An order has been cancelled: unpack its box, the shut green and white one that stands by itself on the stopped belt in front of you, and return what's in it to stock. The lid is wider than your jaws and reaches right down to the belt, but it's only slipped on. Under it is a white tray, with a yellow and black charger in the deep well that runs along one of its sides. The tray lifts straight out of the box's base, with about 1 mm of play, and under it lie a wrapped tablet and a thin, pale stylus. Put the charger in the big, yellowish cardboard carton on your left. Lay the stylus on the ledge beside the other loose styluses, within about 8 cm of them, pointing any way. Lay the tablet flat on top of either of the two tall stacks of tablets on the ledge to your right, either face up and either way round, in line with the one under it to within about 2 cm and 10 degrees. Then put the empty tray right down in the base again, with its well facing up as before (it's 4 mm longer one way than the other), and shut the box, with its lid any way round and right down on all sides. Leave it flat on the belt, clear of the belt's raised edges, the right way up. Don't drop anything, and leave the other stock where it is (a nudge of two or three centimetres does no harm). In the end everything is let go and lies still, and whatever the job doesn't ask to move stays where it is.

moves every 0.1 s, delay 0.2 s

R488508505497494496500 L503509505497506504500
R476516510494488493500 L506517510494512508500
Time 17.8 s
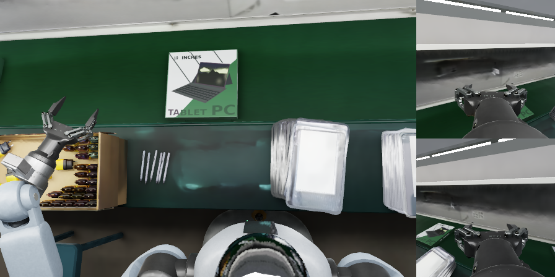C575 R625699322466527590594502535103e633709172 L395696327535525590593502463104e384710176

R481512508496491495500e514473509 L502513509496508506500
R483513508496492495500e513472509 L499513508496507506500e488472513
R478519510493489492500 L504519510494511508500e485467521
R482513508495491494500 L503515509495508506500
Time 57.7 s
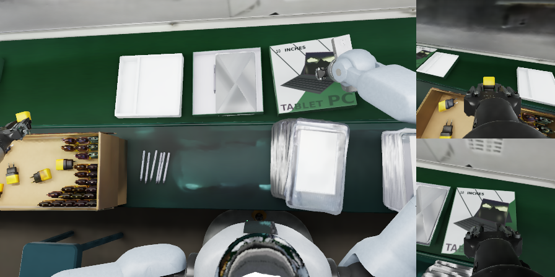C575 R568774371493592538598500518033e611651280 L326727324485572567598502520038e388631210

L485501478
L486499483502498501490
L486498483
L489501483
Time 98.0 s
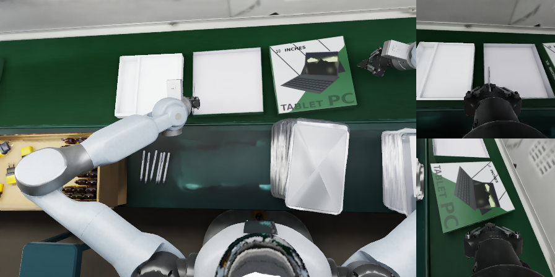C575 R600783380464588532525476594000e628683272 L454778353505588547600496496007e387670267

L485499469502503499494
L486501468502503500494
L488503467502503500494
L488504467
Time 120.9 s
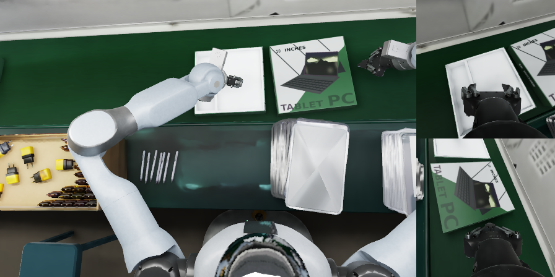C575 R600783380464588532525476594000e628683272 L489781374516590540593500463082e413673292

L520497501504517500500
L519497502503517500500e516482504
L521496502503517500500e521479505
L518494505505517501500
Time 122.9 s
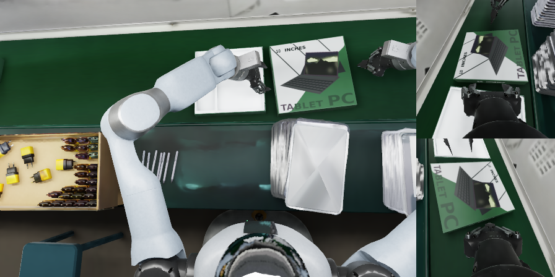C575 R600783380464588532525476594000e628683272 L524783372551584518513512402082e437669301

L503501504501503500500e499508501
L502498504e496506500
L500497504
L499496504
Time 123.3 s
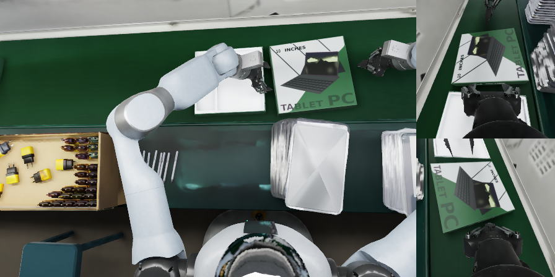C575 R600783380464588532525476594000e628683272 L526784372551584515507513401082e438671302

L499497504
L500497504
L500497503
L500498502
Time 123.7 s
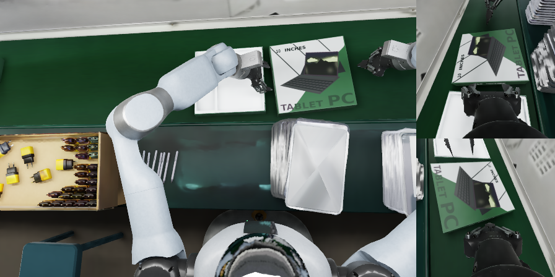C575 R600783380464588532525476594000e628683272 L526784373552584515508513401082e438672302

L500499502
hold
hold
hold
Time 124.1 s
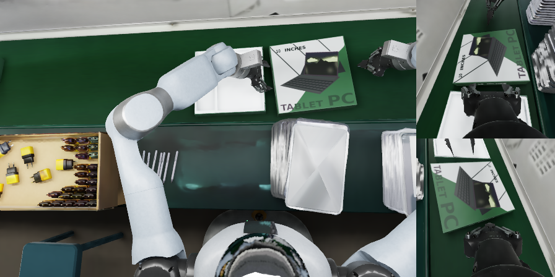C575 R600783380464588532525476594000e628684272 L526784373552584516508514401082e438673302

hold
R497511499501501499500 L501510500
R494523499 L501519500
R493529495 L500526499
R496527497 L499526500
R495514500 L504516501e501518501
R490505500 L509507501e501514501
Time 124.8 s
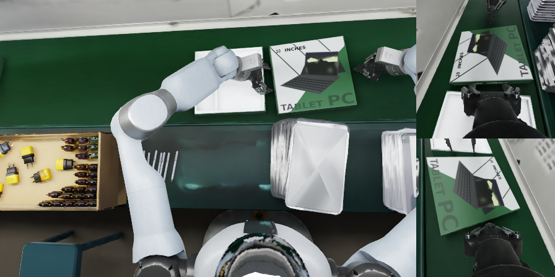C575 R599791379465588533525475594000e627686273 L527790373552584516508514401082e439677303

R485499501 L514500498
R483499501 L513500495500501500500
R487499501e497493504 L511501494500502500507
R488499501e496493505 L511502494500502499506
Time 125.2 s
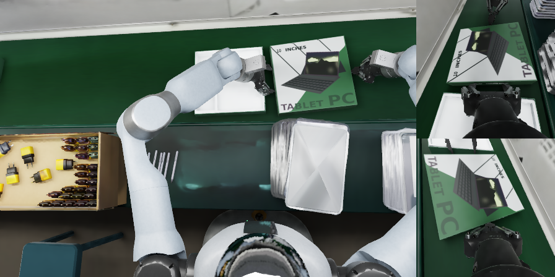C575 R597794379466588533526475593000e627687273 L529793374552584516508514401082e440681303

R488499500 L511503494500502499514e499510500
R487499500 L511503494500501499511e498512500
R486486500500498502500 L510489494499500498507
R486473499500498502500 L509474495
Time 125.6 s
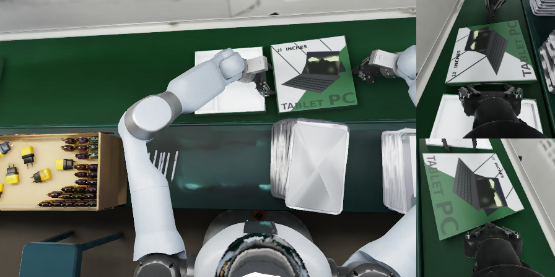C575 R597794379468588533527475593000e626685274 L530794374550585517507515401094e440682303

R486465500 L508464496
R485466500 L508463496
R469478499 L492476497499502498500
R456488499499499502500 L479486499500503498500e477497494
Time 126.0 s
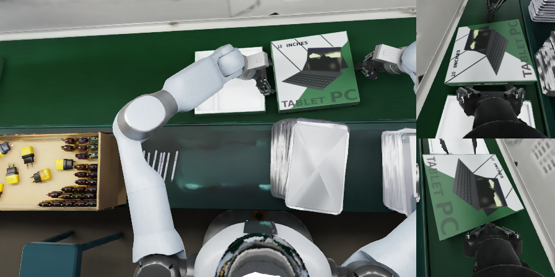C575 R597784379467588533527475593000e628681272 L529786374550585517508515401098e437679302

R456494498498498503500 L478495498e478502495
R457496499498498503500 L480497497
R456499497 L479496498499502498500
R449499498499499502500 L472498500499503499500
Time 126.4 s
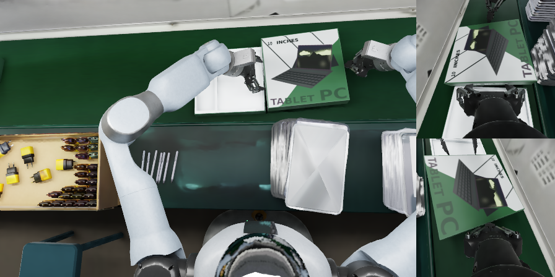C575 R588780379467589533528476593000e628679272 L520782374550585516506515401098e430676300

R449498497498499502500 L471499500
R448498498498499503500 L471498500
R449498498499499503500 L471498500500502499500
R450499496498498502500 L473498500500503498500
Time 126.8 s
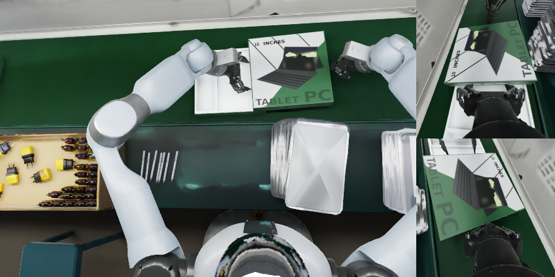C575 R573781378468589531531479593000e624679276 L506782375551585515504514401098e422676297

R449499496498498502500 L472499500500503498500
R452497497499499503500 L474499501
R464498496499498503500 L487499499
R469498496499498502500 L491498499
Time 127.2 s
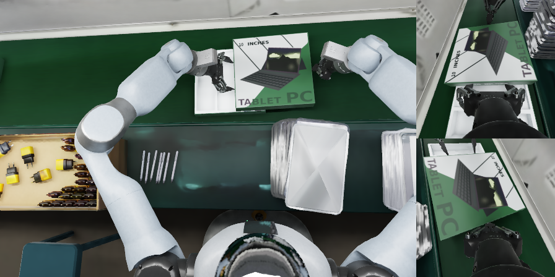C575 R559781378468590530533481593000e620679280 L491782376552584514502515401098e416676294

R469498496 L491497499
R467498496499498503500e488494510 L490498499500502499500
R472498496499498503500e489492509 L494497500
R476497497 L498496500
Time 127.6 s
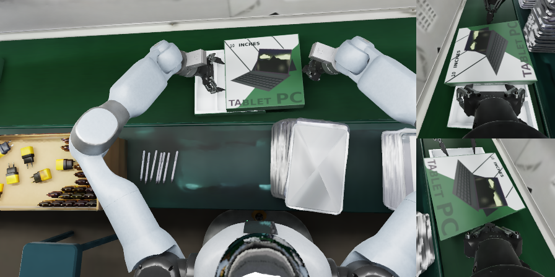C575 R551782377467590529534482592000e617679283 L484783375552584513502514401098e413676292

R478496497 L500497499
R478497496499498502500 L500498499
R478497496 L500497499
R477497497 L500498500
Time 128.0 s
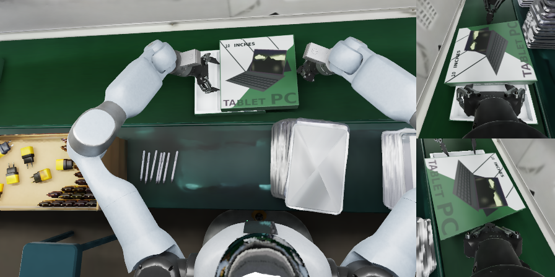C575 R547782377467590529534483593000e615677285 L480783376552584513501515401098e411676292

R479498497e491493506 L501498499
R482498496e492492505 L504498499
R485497496 L507497499
R487497496 L509496499
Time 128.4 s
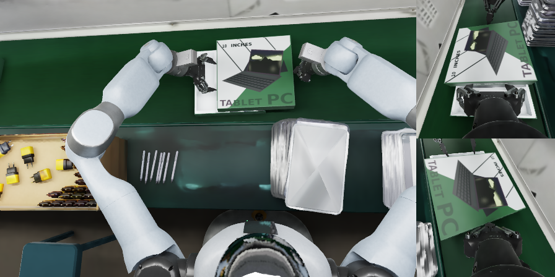C575 R544782377467590528534484592000e613677286 L477783376552585513501514401098e410676291

R487498496 L509497499
R487498496 L509497499
R487498496 L509497499
R487498496 L509496499
R487498496 L509496499
R487498496 L509497499
R487498496 L509497499
R487498496 L509497499
R487498496 L509497499
R487498496 L509497499
R473498494500498504500 L495493497501502500500
R459498492502498505500 L481490495503502501500
R451498490503498505500 L473489493504501502500
R452498489503498505500 L475491491503501502500
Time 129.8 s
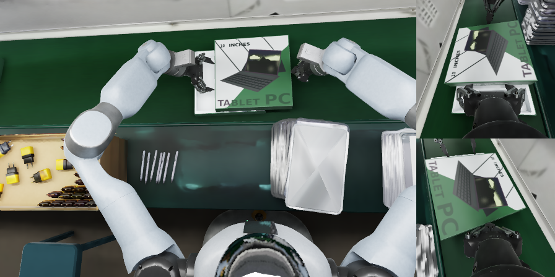C575 R541782377465589529535483592000e612676286 L473782376551585514500516401098e409675290

R454499489503498505500e491499507 L477490491503501502500
R454498489503498505500e489497508 L477491492504501502500
R467503491502497504500 L489499495
R479508494501497503500 L501506497
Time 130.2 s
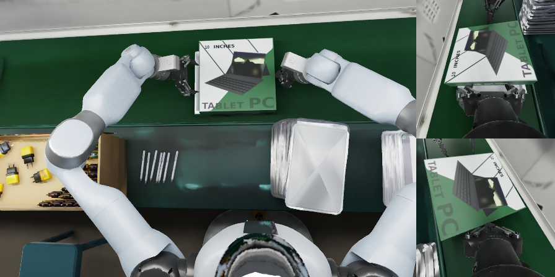C575 R527782374461586534537480591000e610678288 L459779373546587518499521402098e401671284

R485510497 L507508500
R484506499 L506507503
R483501501e488496508 L505503505
R483499502e487494508 L505500505
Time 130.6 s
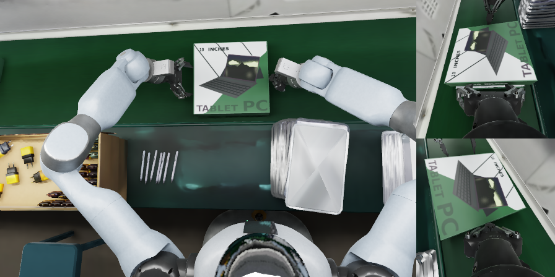C575 R523786373460585535536480591000e608679289 L455781373545587519499522402098e399671282

R483497503 L505498505
R484498502 L506498505
R485501500497498501500 L507501503498501498500
R485502499495498501500 L507504502496501498500
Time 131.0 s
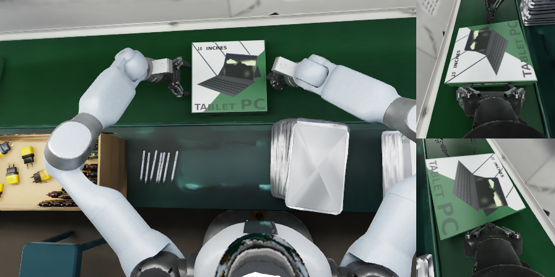C575 R521787375460585535536479591000e604678292 L453783375545587520499522403098e400673283

R486503499495498502500 L508505502495501498500
R487504498495498502500 L508505501495501498500
R487502498497498500500e485494508 L509506500497501497500
R487499498499498499500e485491507 L509507501499501495500
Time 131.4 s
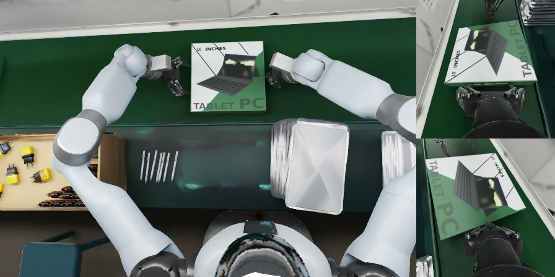C575 R520789376460587530535485592000e600679294 L452785375545588514499517401098e403675286

R487497498500498499500 L509506500500501495500
R488497498 L509502500500501497500
R488498498500499500500 L510501500500501497500
R489498498500499499500 L510503500500501496500
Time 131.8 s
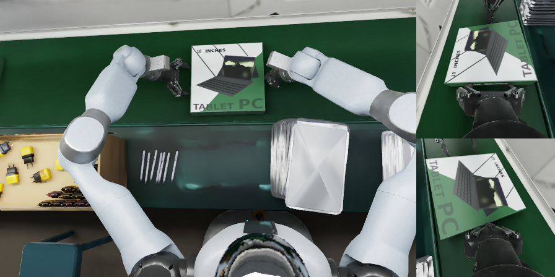C575 R519790376463589528535485593000e597677295 L451788375548587513500515401098e404679287

R488499497499498499500e487491505 L510506499500501495500
R488498497e487491505 L510505499499501495500
R489497498 L510501500499500497500
R489497498 L510498500
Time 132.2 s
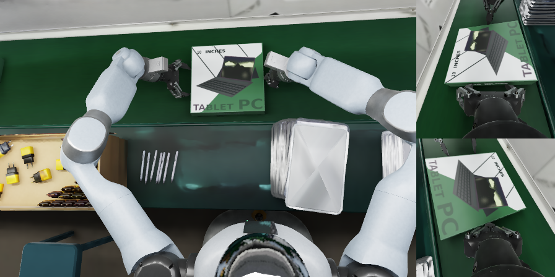C575 R519791376466590528535485593000e594676296 L451790375551585513500515401098e405681288

R489497498 L511497500
R489497497 L511497500
R489497497 L511497500
R489497497 L511497500
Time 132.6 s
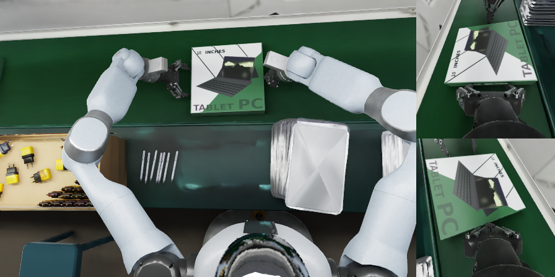C575 R519791376466590528534484593000e593675297 L451791375551585513501514401098e405683288

R489498497 L511497500
R489498497 L510497500
R489498497 L510497499
R489498497 L510497499
R489498497 L510497499
R489498496 L510497499
R489498496 L510497499
R489498496 L510497499
R489498496 L509497499
R489498496 L509497499
R489498496 L510497499
R489502496500499501500 L510502499
R489506496 L510506499501501498500
R488509495500498501500 L509509499501502498500
R488509495501498501500 L509509499501502498500
R489504497 L509505500
R489501496 L510501499
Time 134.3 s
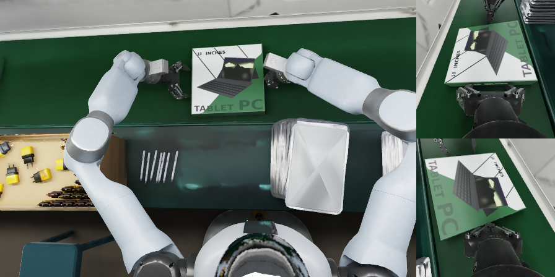C575 R519793376467590528534483592000e593676297 L451794376552584513501515401098e405684288

R496500496 L504499499
R502500497 L497499500500500498500
R508496496499499501540e504491498 L492495499
R513491497499499500540e506487496 L486491498501499501500
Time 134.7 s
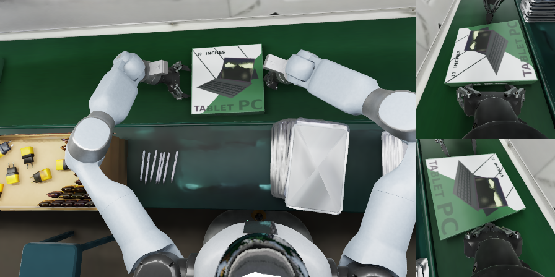C575 R519794376466589529534483593000e593676297 L451795376553584514500516401099e405684288

R517471496500500499540 L482472494502498504500
R519456492500501499540 L482457488502499505500
R517446491501500500540 L486448486502499505500
R516448490500500500529 L487451484502499505500
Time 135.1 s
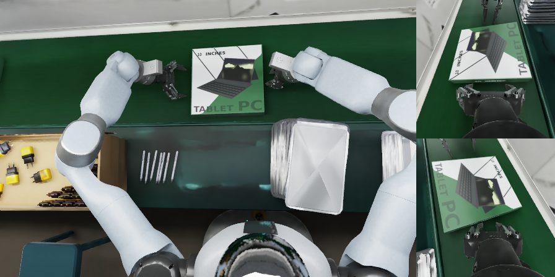C575 R523786374465589528533484593045e597670294 L447787374551585516501518402099e401679284

R511470493500500499513 L492472488
R505490498e500489496 L496493494
R503503497e497496500 L497505495
R503501501 L496503498
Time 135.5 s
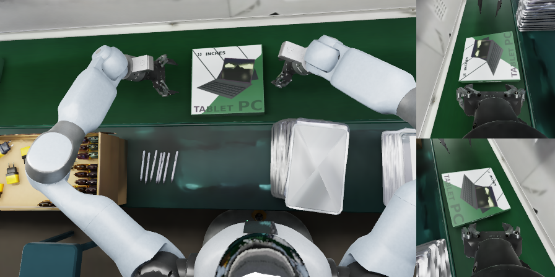C575 R528769372464589528533484593079e603659288 L443771371547586519501521402099e393668275

R503501501 L496503498
R503501501 L495503498
R503501501 L496502499
R502501500 L498501500
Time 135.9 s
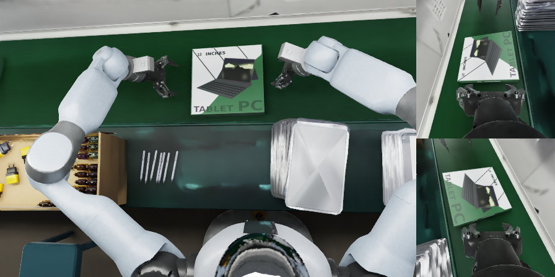C575 R528770372465589528533484593079e603658288 L443771370547587518501520402099e393668275

L499501500
hold
hold
hold
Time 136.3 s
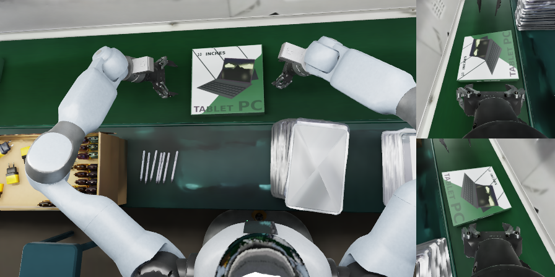C575 R528770372465589528533483593079e603658288 L443772370546587518501520402099e393668275

hold
hold
hold
hold
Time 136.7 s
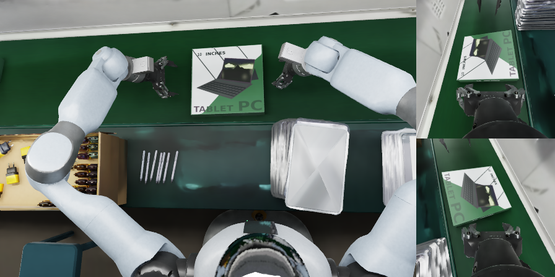C575 R528770372465589528533483593079e603658288 L443772370546587518501520402099e393668275

hold
hold
hold
hold
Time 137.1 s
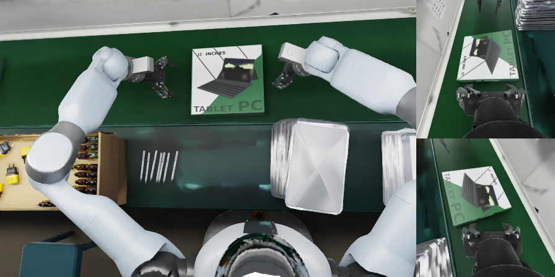C575 R528770372465589528533483593079e603658288 L443772370546587518501520402099e393668275

hold
hold
hold
hold
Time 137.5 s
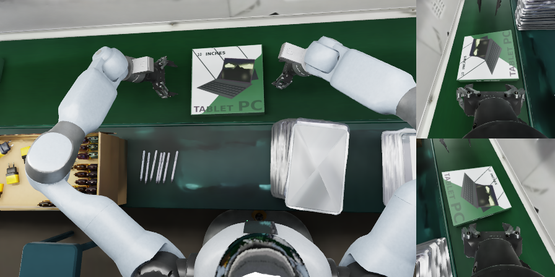C575 R528770372465589528533483593079e603658288 L443772370546587518501520402099e393668275

done
